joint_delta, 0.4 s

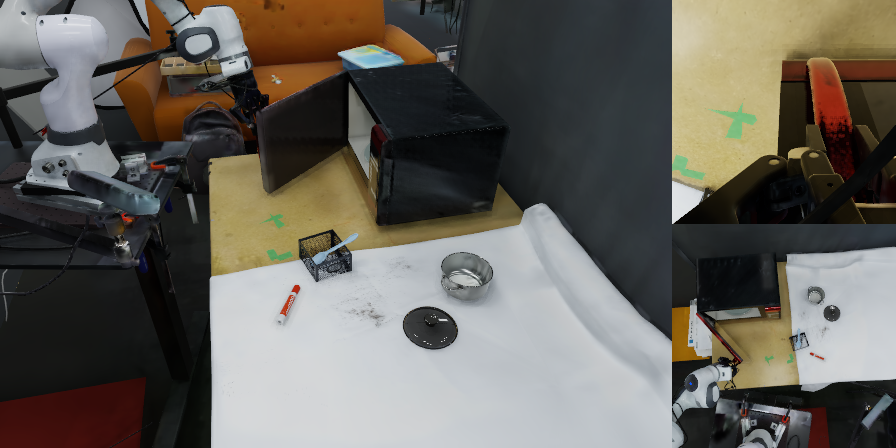R joints 104 39 -56 -145 42 164 50, 409 223 197, 27 -22 -94, 62 79 -1, 25. Camera 670 -1122 899, -2 79 -62, 100 2 0

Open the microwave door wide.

R615566447543493382683475
